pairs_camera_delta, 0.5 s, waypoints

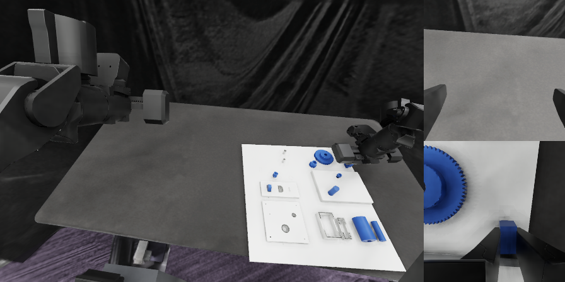R 473 73 614, -1 50 86, 100 -1 1, 9. L -168 -82 413, 11 -20 97, 99 7 -9, 86. Camera 553, 0 -64 -77

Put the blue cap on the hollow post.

R: position x=-7 y=-14 z=-21 rotation rx=+0.2 ry=+0.1 rz=+0.0 grip=-9 | L: position x=+0 y=+0 z=+0
